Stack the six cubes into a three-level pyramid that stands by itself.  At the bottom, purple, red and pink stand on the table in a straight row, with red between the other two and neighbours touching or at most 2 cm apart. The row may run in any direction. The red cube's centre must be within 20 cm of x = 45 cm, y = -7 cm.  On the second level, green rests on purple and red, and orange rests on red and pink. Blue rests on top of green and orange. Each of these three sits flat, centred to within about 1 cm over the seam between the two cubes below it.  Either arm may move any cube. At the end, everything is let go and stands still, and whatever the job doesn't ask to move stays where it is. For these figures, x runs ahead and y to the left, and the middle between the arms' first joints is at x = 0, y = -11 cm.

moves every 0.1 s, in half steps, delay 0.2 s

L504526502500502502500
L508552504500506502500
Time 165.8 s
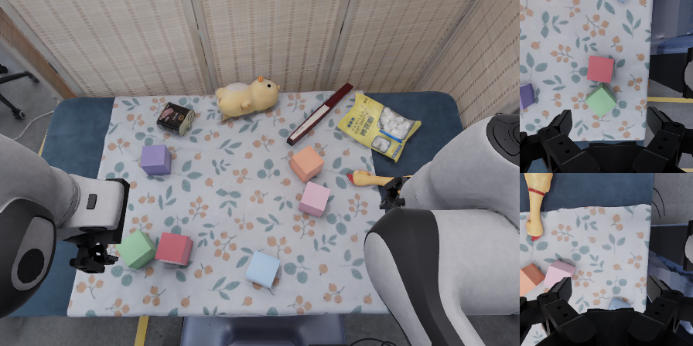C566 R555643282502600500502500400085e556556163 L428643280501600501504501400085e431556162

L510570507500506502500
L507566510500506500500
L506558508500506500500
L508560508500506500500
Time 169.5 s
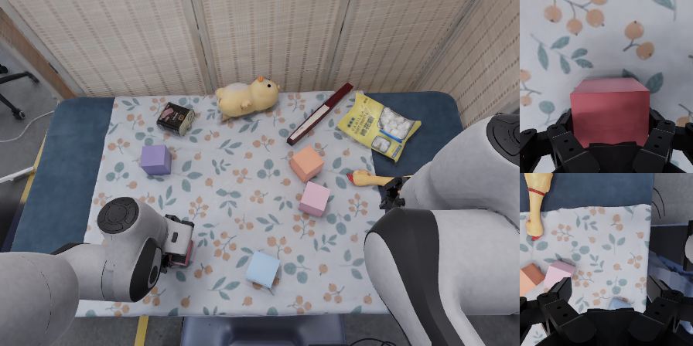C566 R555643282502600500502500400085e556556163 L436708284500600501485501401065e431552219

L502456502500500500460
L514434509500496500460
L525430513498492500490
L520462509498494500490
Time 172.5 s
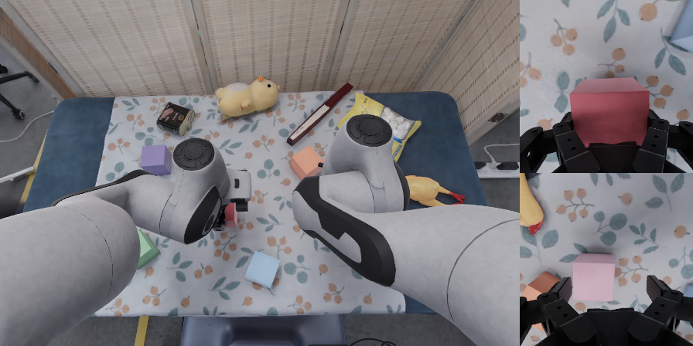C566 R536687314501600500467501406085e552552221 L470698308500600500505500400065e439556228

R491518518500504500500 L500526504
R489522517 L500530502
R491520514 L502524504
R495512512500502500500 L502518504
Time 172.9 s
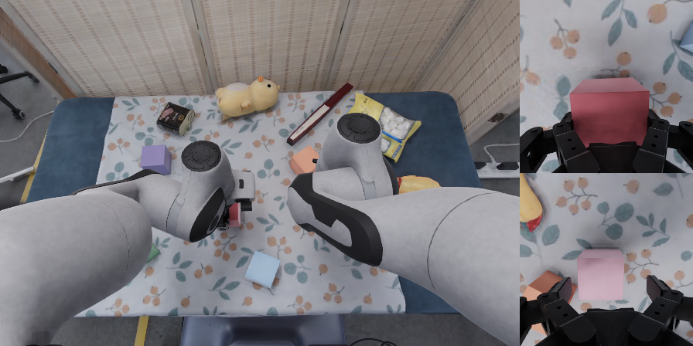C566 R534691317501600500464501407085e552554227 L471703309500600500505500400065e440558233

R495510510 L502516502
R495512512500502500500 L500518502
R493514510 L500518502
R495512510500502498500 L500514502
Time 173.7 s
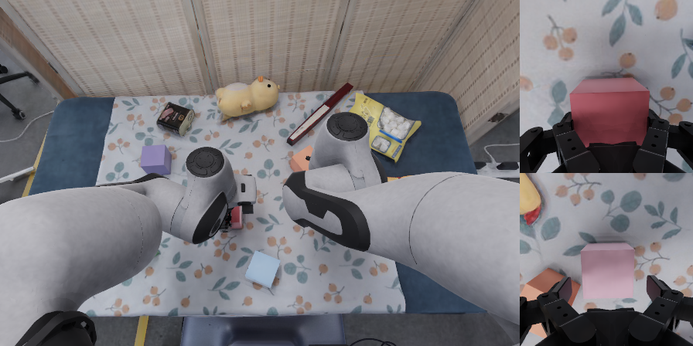C566 R533695320501600500462501407085e551557233 L471708309500600501505501400065e441560237

hold
hold
hold
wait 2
R500528500 L502502500500500500520
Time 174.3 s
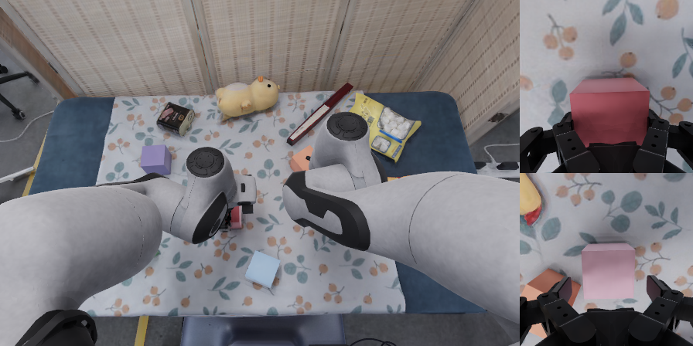C566 R533695320501600500462501407085e551557234 L471708309500600501505501400065e441560237

R500558502 L502502500500500500520
R500568502 L500490500500500500520
R500552504 L498478502500500500514
R500520502 L496452500498500500506
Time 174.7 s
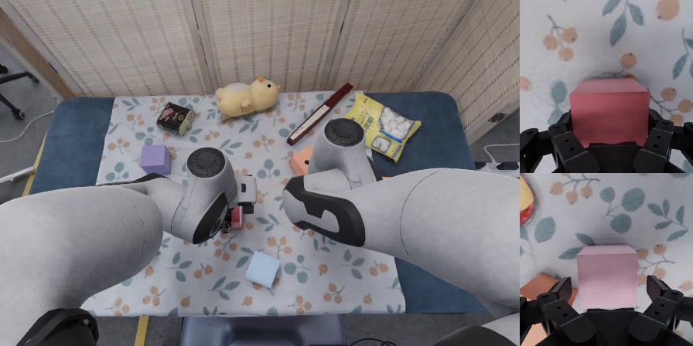C566 R533706320501600500462500407085e551560239 L471707310500600501505501400082e441559235

R500510502 L496434500
R500506500502500502460 L490428503
R500506500502500502460 L484434509
R500502500500500500460 L473444517
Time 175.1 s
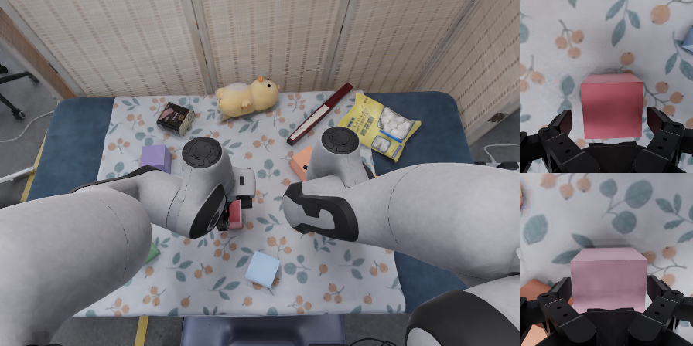C566 R533708321501600500462501407082e550562242 L470696311500600501506501400085e439557230

R498500498500500500460 L467446522
R498470500500500500460 L461452526
R500444498500500500460 L459456526
R500422498500500500460 L458460530
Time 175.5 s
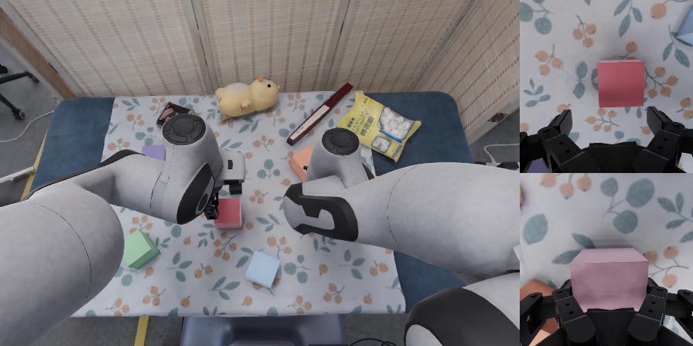C566 R533707321501600501462501407064e550561240 L463685316500600501506501400085e437554224

R498424494 L458460530500498500500
R486438493498490502490 L458460530
R474444491498482502490 L458460528
R478466493498490502490 L475476517
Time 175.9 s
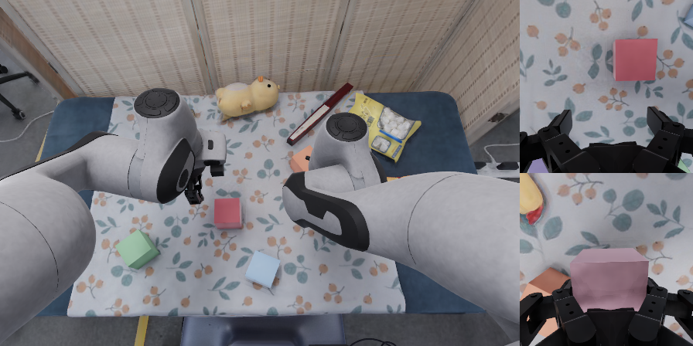C566 R532692320501600501465502406064e551556232 L454677323499600501507501400085e435553223

R494488496 L492492504
R504506498 L506504492
L504502496
hold
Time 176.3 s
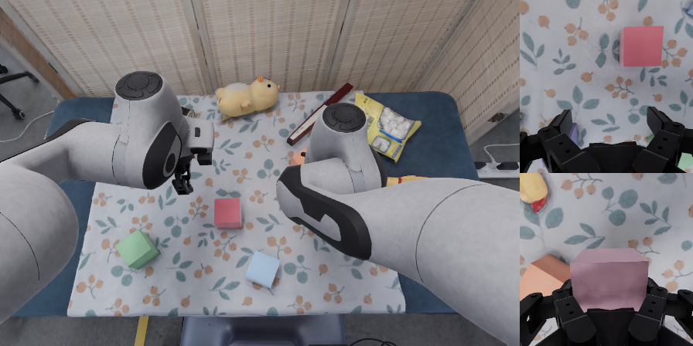C566 R530688320501600500469500405064e550554228 L451675325499600501507501400085e434553222

hold
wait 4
R474508495500492500490 L479510515
R448516489502486498490 L458522532
R429518486502486498490 L444534545
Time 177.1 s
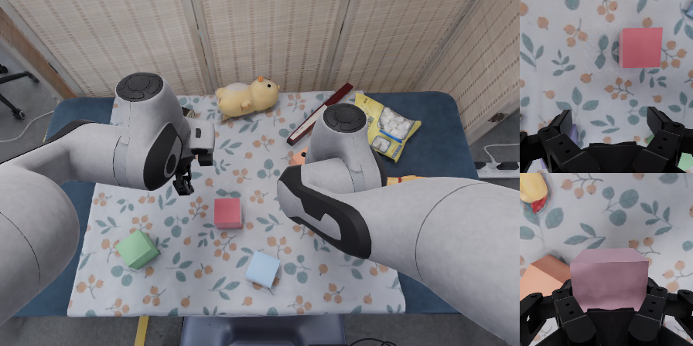C566 R528688319501600500471500404064e550555228 L450675325500600501506501400085e433554224

R433514486500486500490 L450534545
R440508489500486500490 L456528542
R438506491500486500490 L452526542
R435508489500486500490 L448530541500498500500
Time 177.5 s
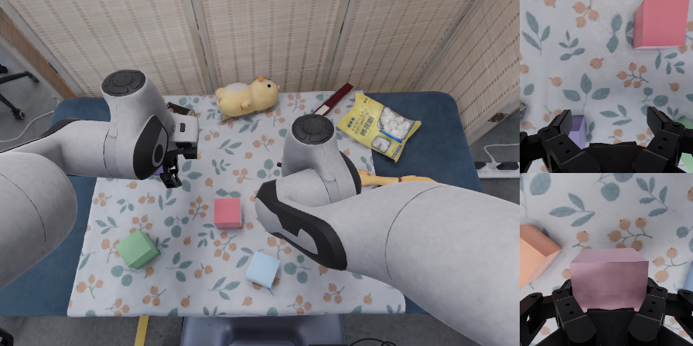C566 R512691316501600501484501401064e547556230 L438681334500600501507501400085e431558233

R434510491500486500490 L450532541
R438514491500484498490 L454530542
R437520489500484498490 L452528542
R446530491500484500490 L454528540
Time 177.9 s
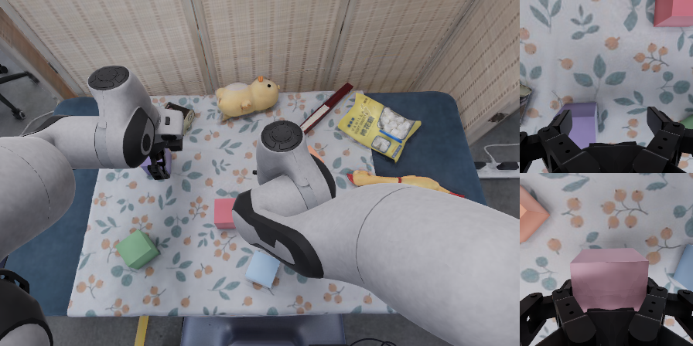C566 R500693313501600501494501400064e544557232 L429687341500600501508501400085e429561240

R460536496502486500490 L458526536
R476534501502488500490 L471520527
R486530501 L479516523
R494526504 L481512519
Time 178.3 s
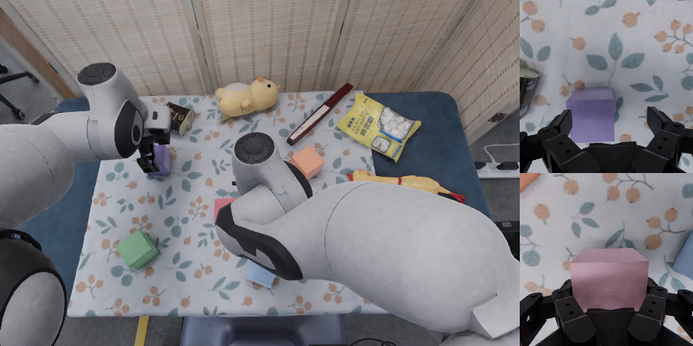C566 R491699311500600501505501400064e541560236 L420692348500600501508501400085e427566247

R500526504 L481512517
R498524504 L483512513
R498518502 L489510511
R498514504 L491508510
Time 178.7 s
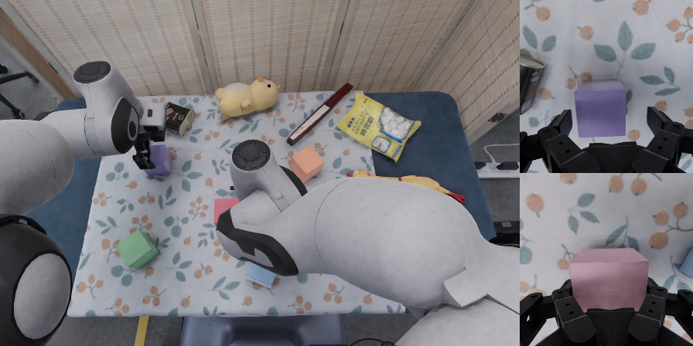C566 R491704311500600501506501400064e539562240 L416694351500600501508501400085e425569250

R500516504 L489508509
R498516504 L487508509
R498516502 L489508509498498500500
R498510502 L494506506
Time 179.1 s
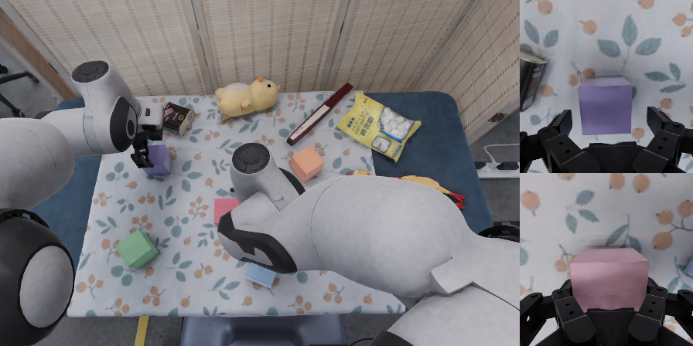C566 R490707311500600501506501400064e539563242 L414695352500600501508501400085e425570251

R500504504 L498502504
hold
hold
hold
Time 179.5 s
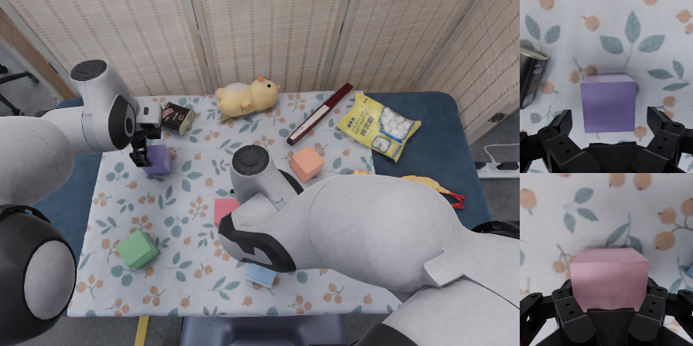C566 R490707311500600501506501400064e538564243 L414696353500600500508500400085e424571252

hold
R500502500500500500521 L500530500
R500504500500500500521 L500560500
R500492500500500500521 L500568502
R500480502500500500515 L500550502
